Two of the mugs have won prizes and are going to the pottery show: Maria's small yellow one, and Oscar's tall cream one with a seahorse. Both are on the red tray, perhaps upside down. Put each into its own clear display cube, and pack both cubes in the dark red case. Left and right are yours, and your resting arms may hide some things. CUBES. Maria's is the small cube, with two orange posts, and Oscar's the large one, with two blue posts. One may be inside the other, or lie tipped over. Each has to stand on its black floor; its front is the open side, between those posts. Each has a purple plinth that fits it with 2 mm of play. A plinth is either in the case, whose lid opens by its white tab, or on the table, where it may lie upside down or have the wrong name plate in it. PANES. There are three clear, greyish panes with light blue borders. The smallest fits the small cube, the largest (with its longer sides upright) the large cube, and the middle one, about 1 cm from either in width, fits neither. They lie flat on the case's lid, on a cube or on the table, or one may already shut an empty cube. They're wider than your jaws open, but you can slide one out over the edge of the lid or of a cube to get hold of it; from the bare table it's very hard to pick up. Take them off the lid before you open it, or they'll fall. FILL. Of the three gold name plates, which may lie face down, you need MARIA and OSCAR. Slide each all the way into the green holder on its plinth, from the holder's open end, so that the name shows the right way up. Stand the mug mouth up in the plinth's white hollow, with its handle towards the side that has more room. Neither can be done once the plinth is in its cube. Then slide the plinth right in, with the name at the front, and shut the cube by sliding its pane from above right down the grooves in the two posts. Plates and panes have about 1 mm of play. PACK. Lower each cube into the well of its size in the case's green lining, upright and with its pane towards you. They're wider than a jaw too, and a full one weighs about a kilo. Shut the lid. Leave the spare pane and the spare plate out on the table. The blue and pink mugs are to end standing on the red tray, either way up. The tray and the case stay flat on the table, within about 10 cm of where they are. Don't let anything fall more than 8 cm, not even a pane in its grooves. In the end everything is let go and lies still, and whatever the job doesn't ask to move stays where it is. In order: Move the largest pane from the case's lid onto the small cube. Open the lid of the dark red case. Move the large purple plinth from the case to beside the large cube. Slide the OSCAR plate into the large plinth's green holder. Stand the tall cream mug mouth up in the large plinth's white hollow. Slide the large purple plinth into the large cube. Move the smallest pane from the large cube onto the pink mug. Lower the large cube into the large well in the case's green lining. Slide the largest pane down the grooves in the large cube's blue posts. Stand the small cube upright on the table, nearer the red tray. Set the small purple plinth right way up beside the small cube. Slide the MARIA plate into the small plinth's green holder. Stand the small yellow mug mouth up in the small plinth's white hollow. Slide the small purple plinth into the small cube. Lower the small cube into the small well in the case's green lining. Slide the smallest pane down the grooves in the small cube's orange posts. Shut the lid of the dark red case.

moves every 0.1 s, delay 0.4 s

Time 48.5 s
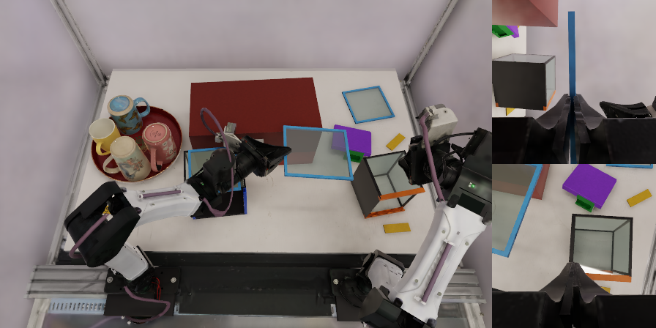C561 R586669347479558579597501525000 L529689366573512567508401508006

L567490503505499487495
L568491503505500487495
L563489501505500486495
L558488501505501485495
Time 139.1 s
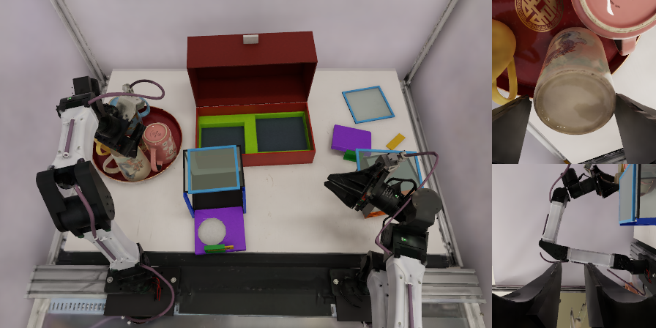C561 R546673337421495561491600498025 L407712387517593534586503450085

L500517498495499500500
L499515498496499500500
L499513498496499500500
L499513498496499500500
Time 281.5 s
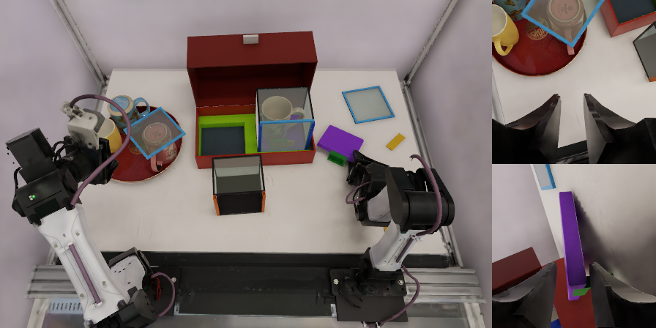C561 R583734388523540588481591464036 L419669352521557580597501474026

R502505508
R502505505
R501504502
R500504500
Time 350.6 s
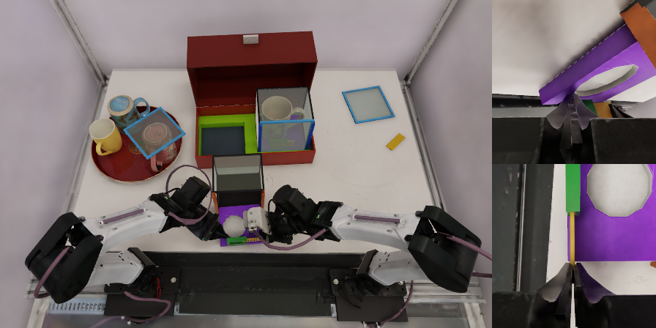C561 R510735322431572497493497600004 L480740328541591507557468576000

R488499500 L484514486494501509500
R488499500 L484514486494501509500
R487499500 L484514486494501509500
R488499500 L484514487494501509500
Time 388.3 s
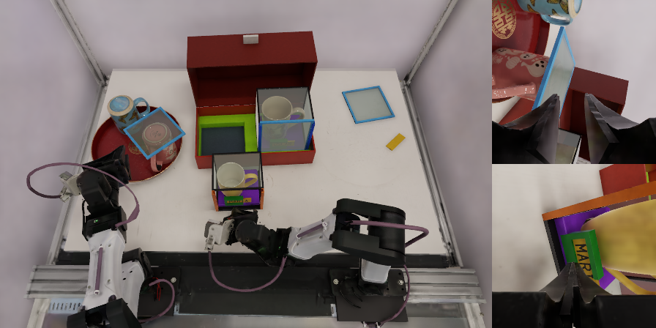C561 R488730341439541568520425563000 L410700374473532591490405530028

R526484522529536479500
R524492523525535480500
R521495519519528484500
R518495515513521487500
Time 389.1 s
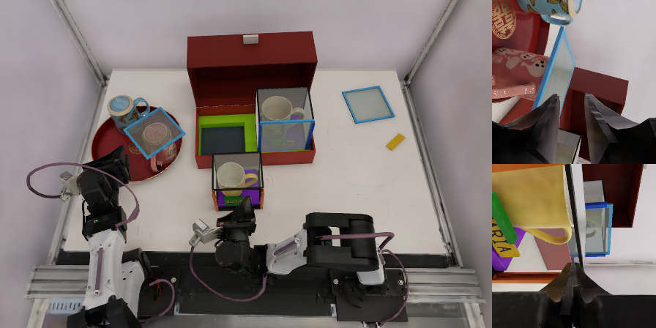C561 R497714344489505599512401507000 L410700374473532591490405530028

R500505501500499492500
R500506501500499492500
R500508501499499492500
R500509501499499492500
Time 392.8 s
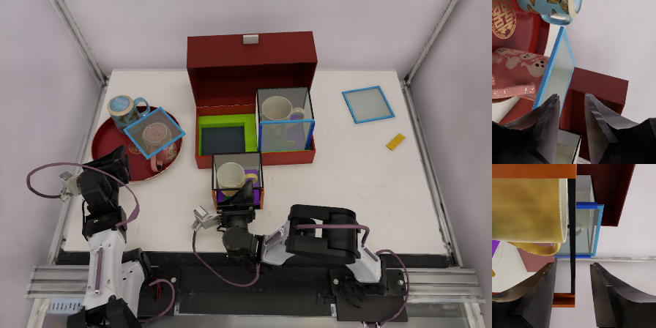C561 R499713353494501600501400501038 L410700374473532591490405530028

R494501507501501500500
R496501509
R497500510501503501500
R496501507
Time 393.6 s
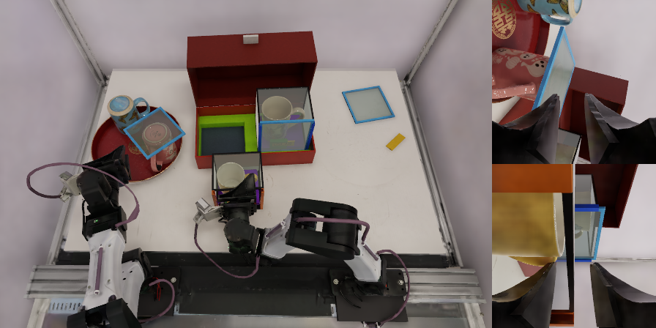C561 R500713358495501600501400501038 L410700374473532591490405530028

R493503501
R494503501
R497502500
hold
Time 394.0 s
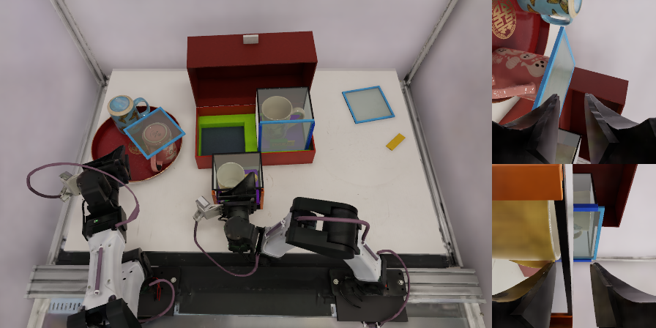C561 R500712359496501600502400501038 L410700374473532591490405530028

R499498499
R499498499
R499499500500500500462
R499500500500499500462
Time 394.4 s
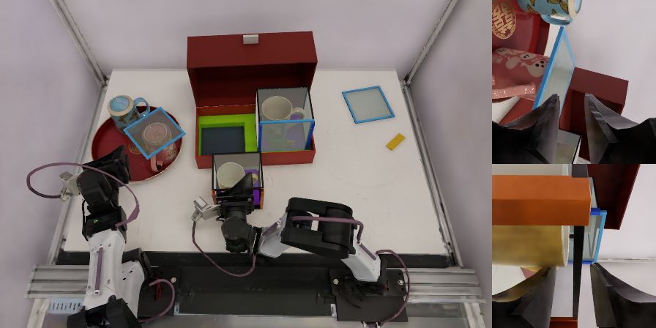C561 R498714359496501600500400501038 L410700374473532591490405530028

R499500499500499500475
R501503499
R501503499
R501503499
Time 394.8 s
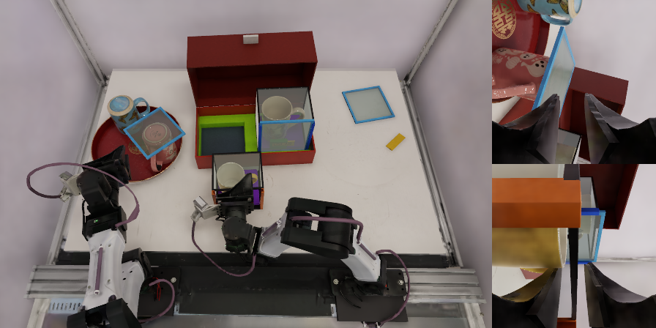C561 R498713359496500600501400500014 L410700374473532591490405530028

R501503499
R501503499
R501503499
R502503499
R502503500
R502503500
R502503500
R501503499
R501502500
R501502500
R501493500
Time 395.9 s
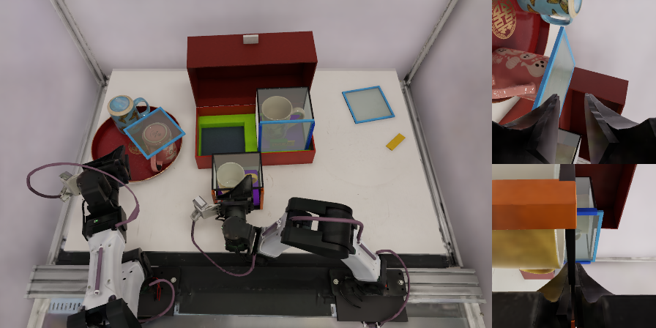C561 R498712359496500600501400500002 L410700374473532591490405530028

R502484500
R502476500
R502467499
R499457498500502499498
R497449496
R492442495502503501499
R488434495503504504499
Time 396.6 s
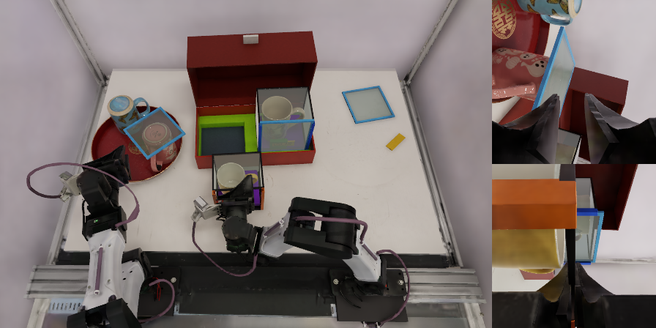C561 R498712359494501600501400501002 L410700374473532591490405530028

R482427496504504508499
R480420496505504512499
R488425497506505515499
R491425498506506516499
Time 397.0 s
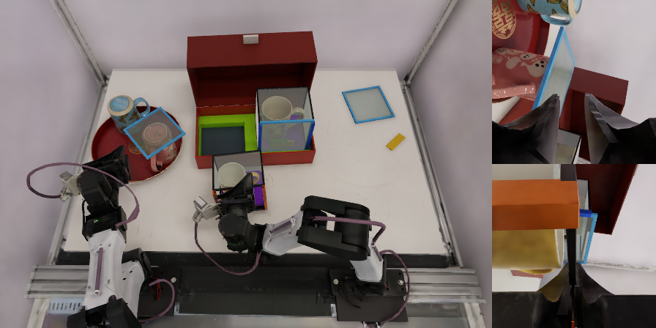C561 R498709358493505600491401505002 L410700374473532591490405530028

R494425498506506516499
R494431500506506515499
R496434501506506516499
R498439502506505517499
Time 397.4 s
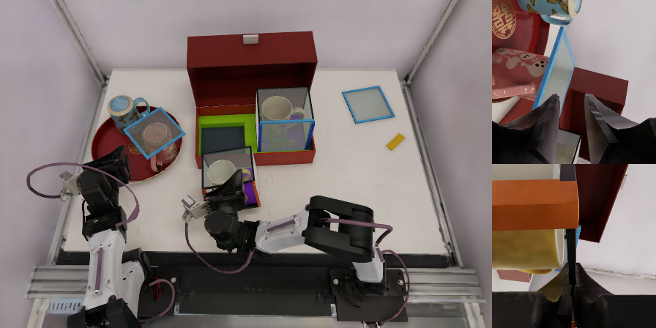C561 R491701358491506599488401505002 L410700374473532591490405530028

R499443502506505516499
R501445502506505516499
R500445501506505516499
R501446501506505516499
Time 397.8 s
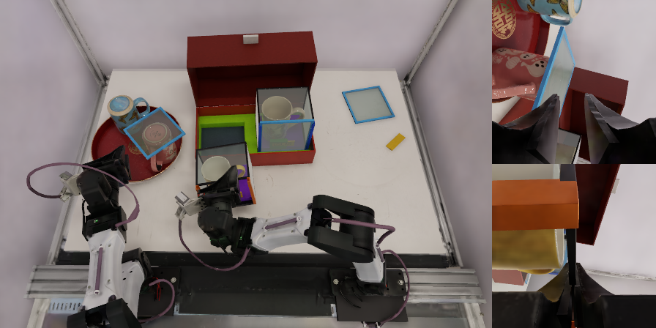C561 R488698358491506599488401505002 L410700374473532591490405530028

R501446500506505516499
R501447500506505516499
R501447500506505516499
R502449500506505516499
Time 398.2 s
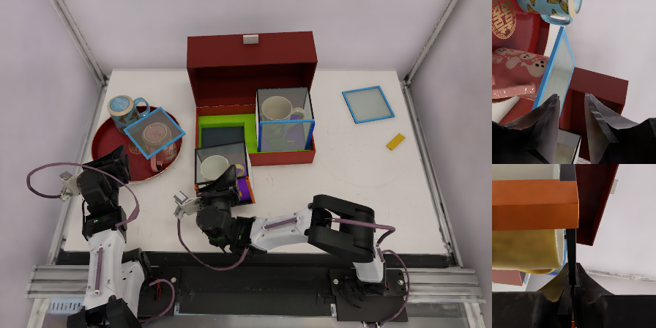C561 R487697358491506599487401505002 L410700374473532591490405530028

R505456499505504515499
R506467499504504513499
R504481499503502509499
R499496500501500505499
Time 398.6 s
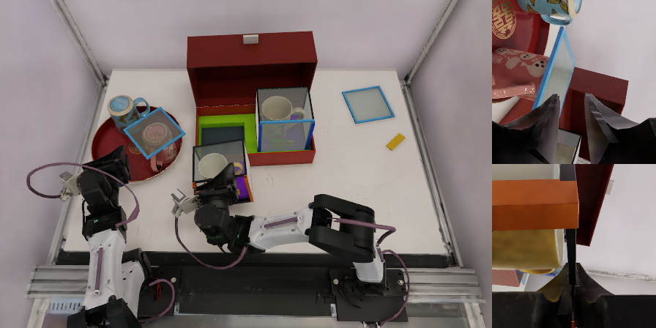C561 R486692359492505600490401504002 L410700374473532591490405530028

R495507501
R493510501499496498499
R493510502499496498499
R493510501499497498499
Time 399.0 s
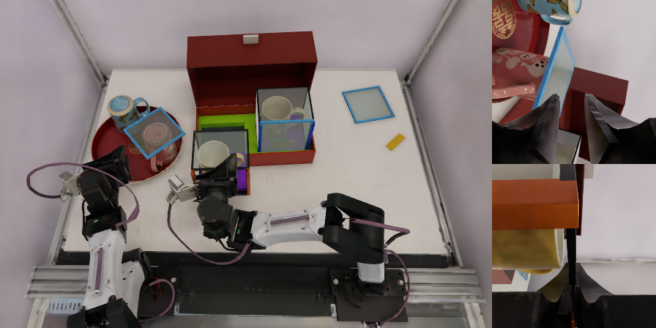C561 R489682358498500600502400500002 L410700374473532591490405530028

R494510501499497498499 L499497504504500501512
R494510501499497497499 L499494509509499503512
R496509501499498497499 L499498513512499504509
R497509501499499497499 L500505514514499505500
R499508500499500497499 L501518513512499504500
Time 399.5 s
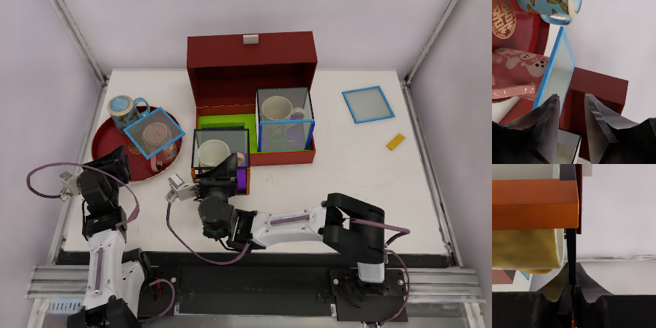C561 R489682358498499600504400499002 L410700374473532591490405530029

R500507500500500497499 L502519513512499503500
R501504500 L501510516512499503500
R502501500 L500498517513499503500
R503500499 L498487515513499503500
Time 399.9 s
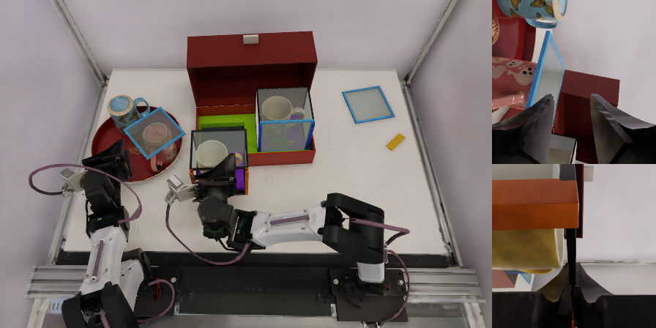C561 R488682358495500600504400500002 L409700378472523593493403522040

R503499499 L498489509510499502500
R503499499 L499492505506500501500
R502499500 L500498504503500500500
R501498500 L501503503
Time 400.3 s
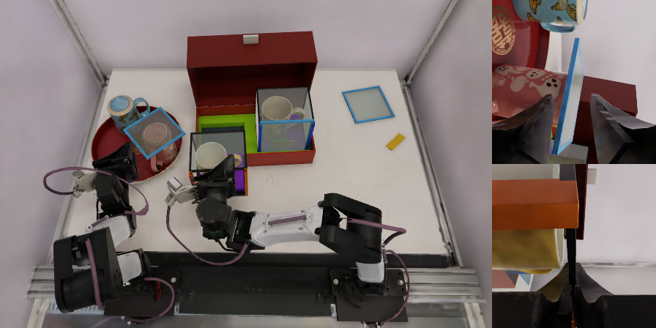C561 R487684359495500600501400500002 L410710383472521593493402520040

L501506503499501499500
L501506503
L501504504499501499500
L501502503
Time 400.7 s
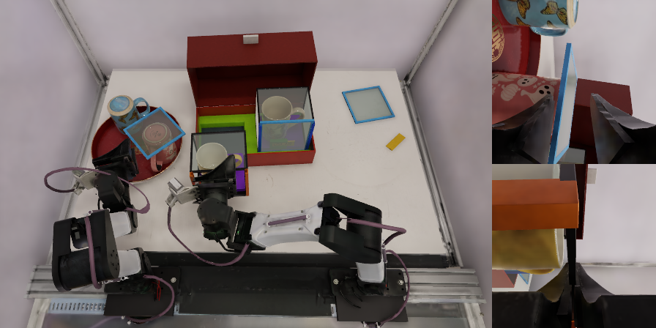C561 R487684359495500600501400500002 L409710385471517594494401516040

L501500503
L502498502
L502498501
L502498501
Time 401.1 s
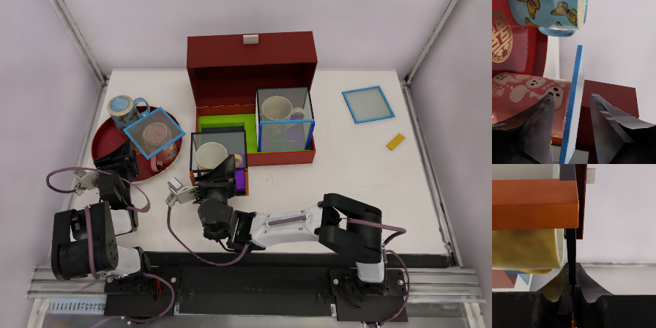C561 R487684359495500600501400500002 L409712386471519594493402518040

L502497501
L502497501
L501498501
L501498501
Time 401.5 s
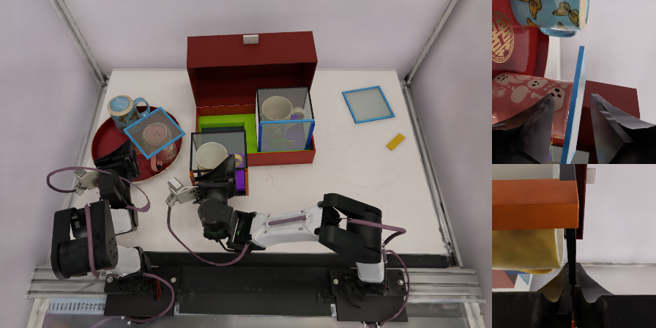C561 R487684359495500600501400500002 L409713386471520594493402519040

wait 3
L499497507503501501500
L498494513506501502500
L498494513506501502500
L498494512505501502500
L498493510506500502500
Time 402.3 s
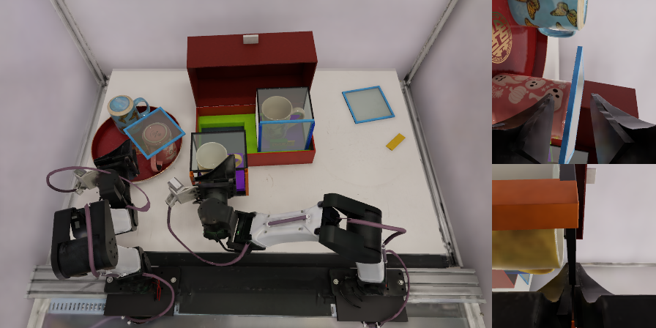C561 R487684359495500600501400500002 L409712387471519594493402518040

L499494508504500502500
L499499508503500502500
L499499507503500502500
L498498508503500502500
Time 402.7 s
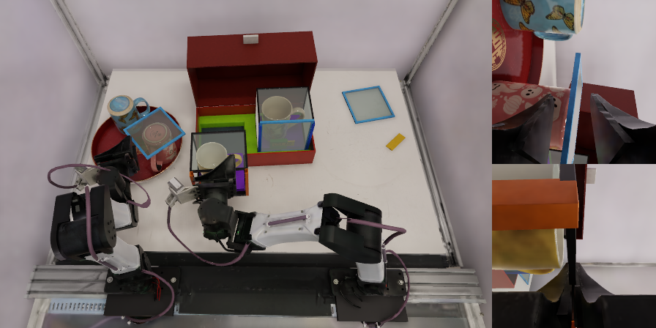C561 R487684359495500600501400500002 L408712390471516595494401514040

L497501508
L498500508
L497501508
L498503505
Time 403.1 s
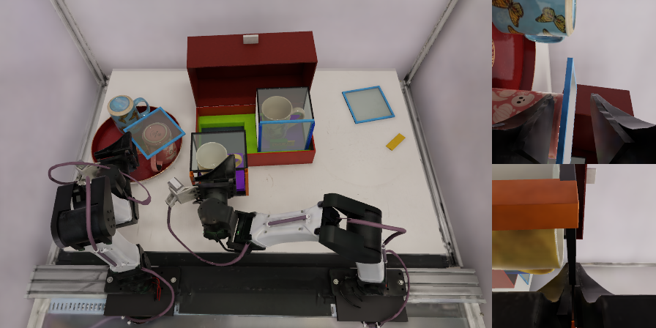C561 R487684359495500600501400500002 L408711393472512595495401511040

L499503502
L499503500
L499503499
L499503499
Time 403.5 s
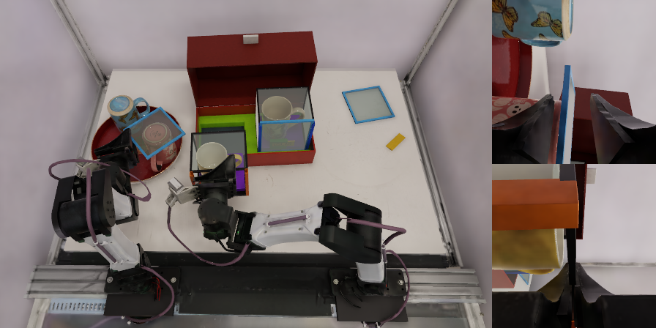C561 R487684359495500600501400500002 L407711396472510595495401509040

L499503499
L500504499
L500504499
L500503499
L500502499
hold
L500501499500500500460
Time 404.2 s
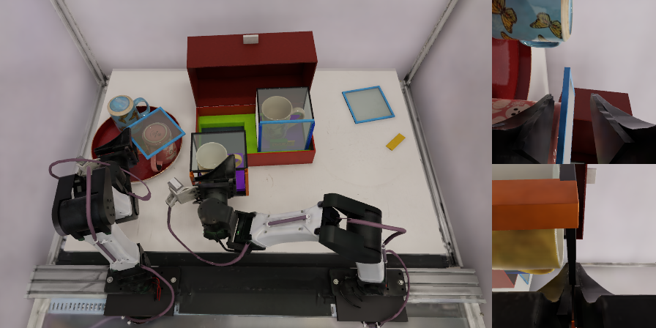C561 R487684359495500600501400500002 L407711396472510595495401509040

L500501499500500499460
L500501499500500499474
L500501499500500499495
L500500499501500499495
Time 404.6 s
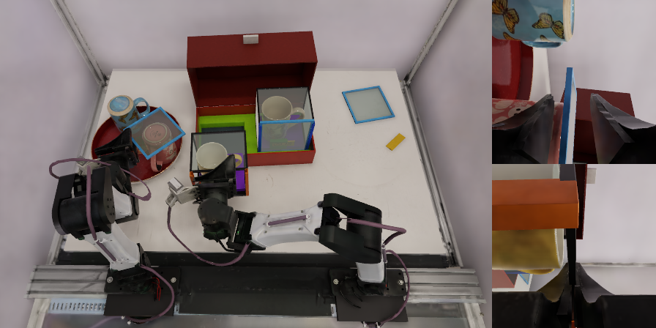C561 R487684359495500600501400500002 L407712396472510595496401510033

L500500499501500499495
hold
hold
hold
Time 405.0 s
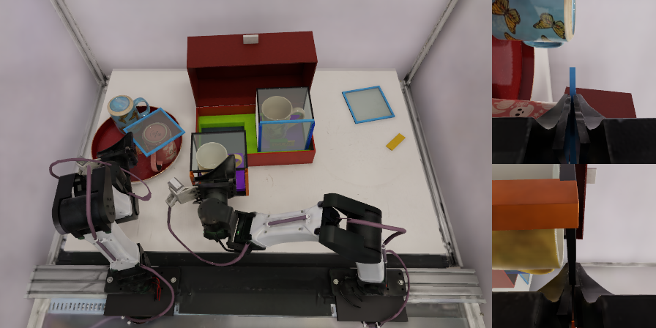C561 R487684359495500600501400500002 L407712397472510595497401510006

hold
L499498498498501498495
L498497497495502498495
L500489497494504500495
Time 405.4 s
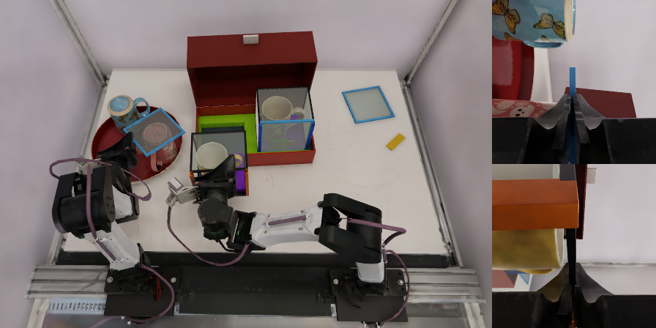C561 R487684359495500600501400500002 L407712397472510595497401510006

L502481498492506503495
L509467509493515516495
L515458521493524527495
L519451530493531536495
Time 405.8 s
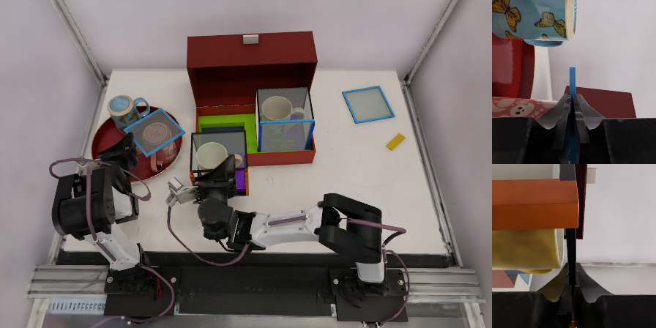C561 R487684359495500600501400500002 L407712396473513595495401512006

L522453531492534540495
L526460528490536541495
L529465525490537542495
L528468522491537542495
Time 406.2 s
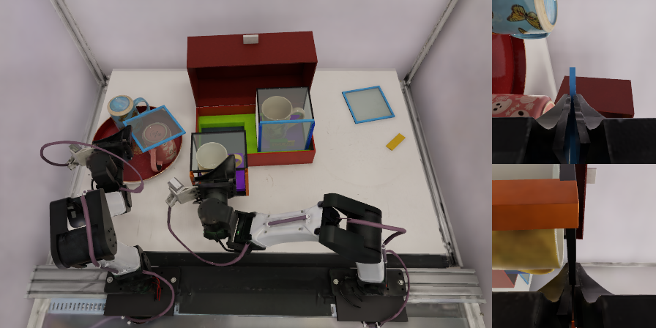C561 R487684359495500600501400500002 L409701399483513598510402514006

L527474519492537542495
L524483513494536542495
L522487507496537542495
L520492500498538542495
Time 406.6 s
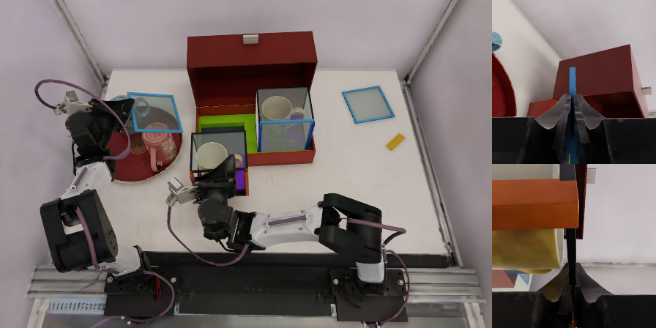C561 R487684358495500600501400500002 L414684411509514599550414507006

L518494496500538542495
L516498492502538541495
L515501489503539540495
L514501489503536537495
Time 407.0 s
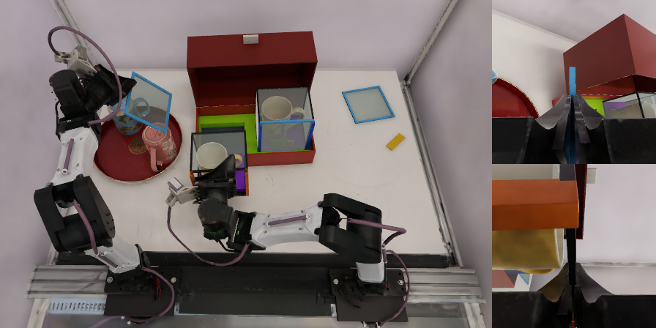C561 R487684358495500600501400500002 L418674419532524592579440489006

L512499489504533534495
L509493492505525527495
L507486495507518522495
L506488494505512514495
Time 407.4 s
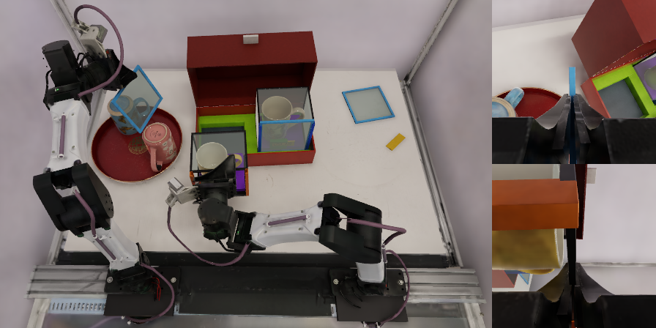C561 R487684358495500600501400500002 L420670422548538579587479456006

L506491492503508508495
L505495491500506504495
L505497492499504502495
L505495493500503502495
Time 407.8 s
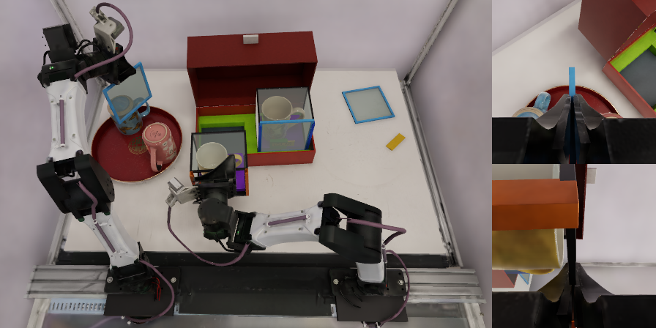C561 R487684358495500600501400500002 L421668424552545573581501442006

L505494493500503501495
L505494494
L504493495
L504495496
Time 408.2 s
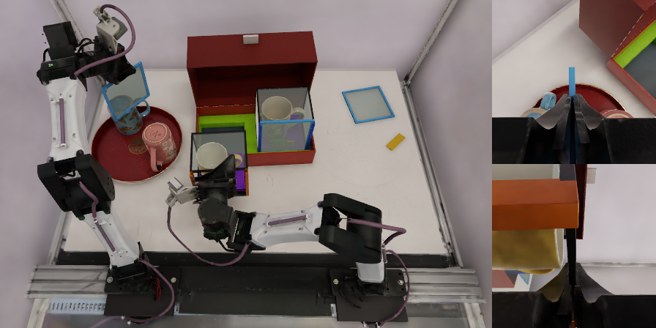C561 R487684358495500600501400500002 L421668423553546571579505439006

L503497497
L502499498
L502498499
L501498499
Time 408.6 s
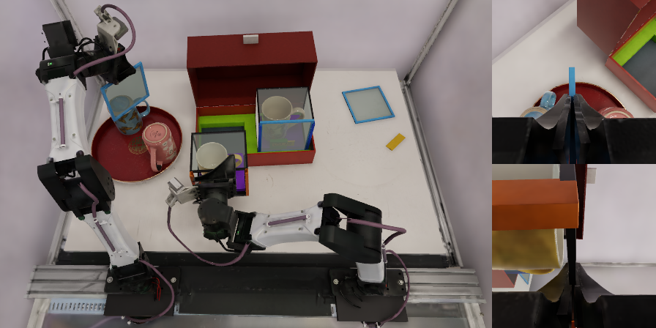C561 R487684358495500600501400500002 L422667422553547571578506437006

L501498499
hold
hold
hold
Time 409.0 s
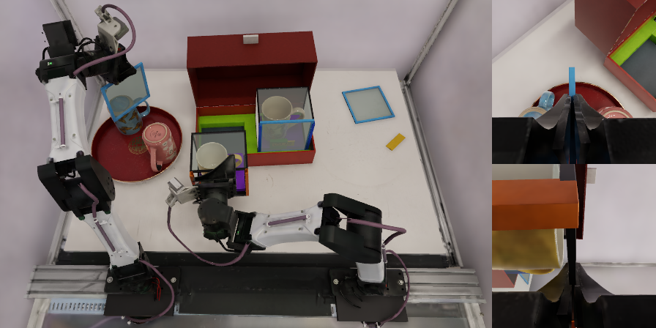C561 R487684358495500600501400500002 L422667422554547570577506437006

R497498508502498502499
R493496517505497504499
R492496527505496503499
R492500535505496501499
R490509542502496498499
R486514545500496496499
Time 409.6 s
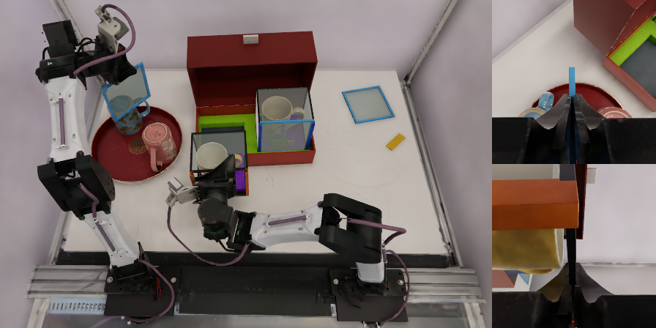C561 R487684359495499600502400499002 L422667422554547570577505437006

R483515546500494497499
R482514546500493497499
R482514546500493498499
R483513546500493498499
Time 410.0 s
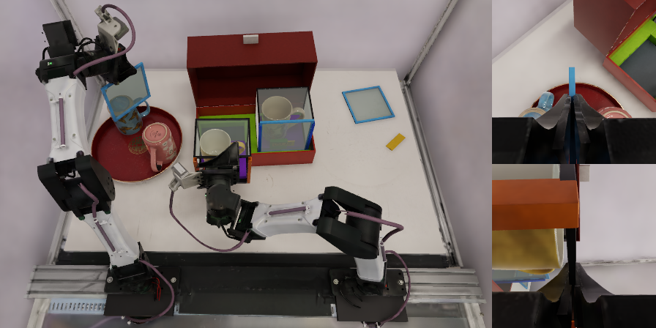C561 R490682369498496600505400496002 L422667422554547570577505437006

R484512547500494499499
R485512547500494499499
R486512546500495500499
R487513546499495500499
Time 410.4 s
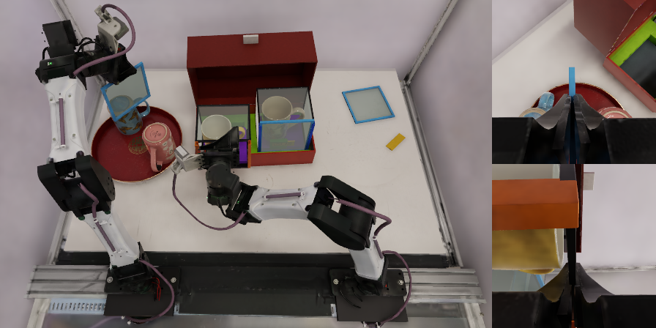C561 R490683381497496600503400496002 L422667422554547570577506437006

R486520538498495500499
R486526532496496500499
R485532523495496499499
R484534516494497499499
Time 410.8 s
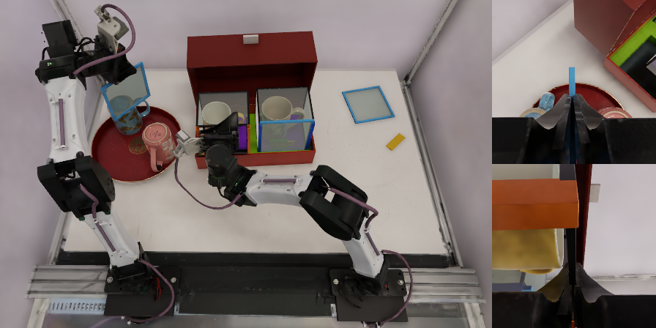C561 R489684394497497600501400497002 L422666422554547570577506437006

R486527511496497500499
R488522511497498500499
R489517511498498501499
R490512511
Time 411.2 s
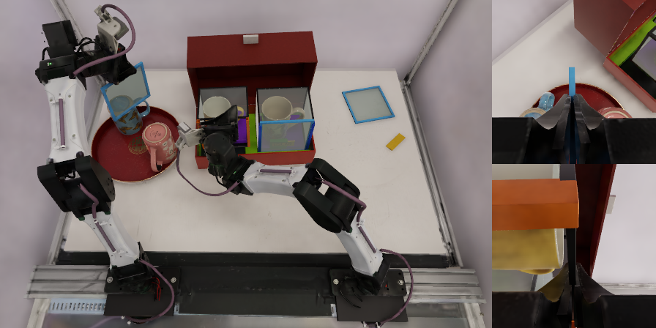C561 R488690402496502600499400502002 L422666422554547570577506437006

R491511511502499504499
R492511510503500506499
R494512508503500504499
R494510505503501503499
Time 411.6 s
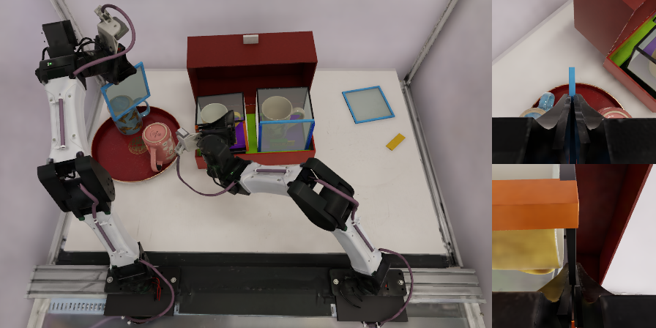C561 R485696403494508600494400508002 L422666422554547570577506437006

R495507502504501503499
R495504501504501503499
R496503501504501503499
R497502502504501503499
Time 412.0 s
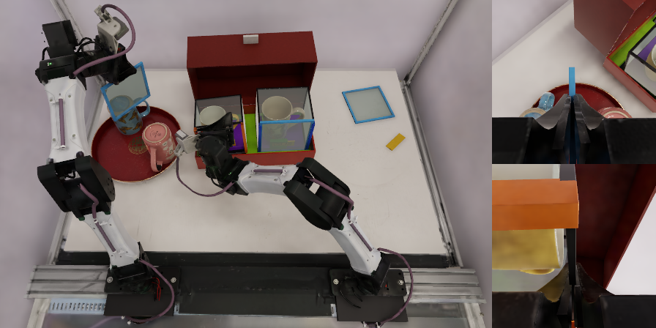C561 R484700403493510599493401509002 L422666422554547570577506437006

R498503503504502503499
R498502503504502503499
R498503503504502503499
R498502502503501503499
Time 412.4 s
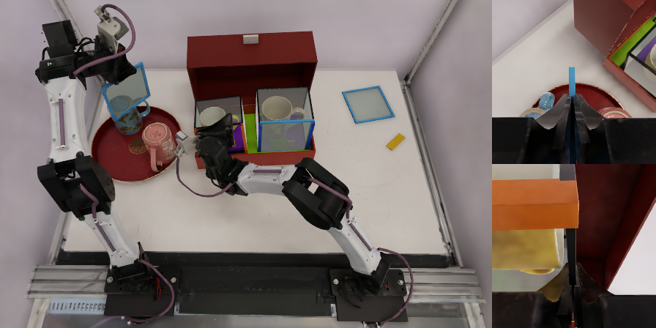C561 R484700404493510599493401509002 L422666422554547570577506437006

R499497502503501503499
R499492501503501504499
R499492501502501503499
R499494501
R500497500
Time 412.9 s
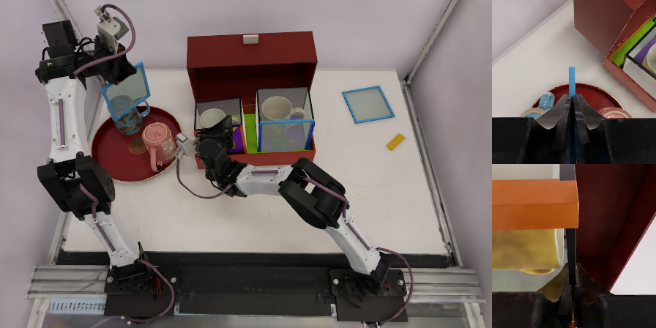C561 R484703404494509599492401508002 L422666422554547570577506437006

hold
R500502499
R500502500
R499506500
